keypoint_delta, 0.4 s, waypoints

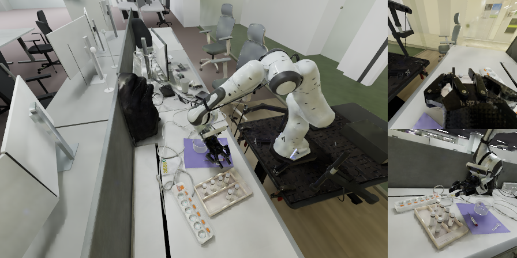R 160 739 523, 47 30 -83, -87 0 -49, 47. Camera 931, 0 68 73, 100 1 0

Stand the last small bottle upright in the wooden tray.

R499503500496499498504499502
